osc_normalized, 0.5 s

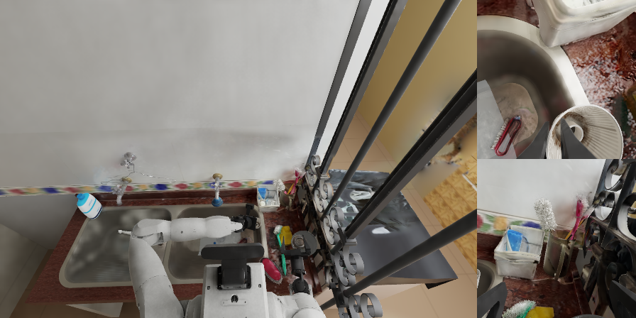R 335 -286 203, 100 -6 6, -7 -98 21, 89. L 499 -107 66, 45 -43 -78, -40 -88 25, 10. Camera -70 -20 1220, 68 -1 -73, -3 -100 -2

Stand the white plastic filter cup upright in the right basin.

[0.000, 0.000, 0.000, 0.000, 0.000, 0.000, -0.98, -0.033, 0.278, -0.202, 0.011, 0.038, 0.018, 1.00]
